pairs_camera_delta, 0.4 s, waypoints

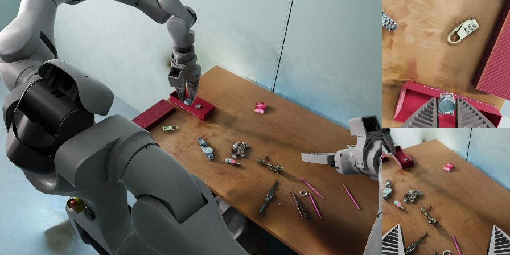R 361 67 984, -17 -1 99, 97 -16 16, 119. L -13 -104 1370, 5 63 77, -92 -26 27, 25. Camera 983, 0 -70 -72

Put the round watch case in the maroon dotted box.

R: grip=+1 | L: position x=+7 y=-31 z=+33 rotation rx=+1.5 ry=+11.7 rz=+12.3 grip=-4
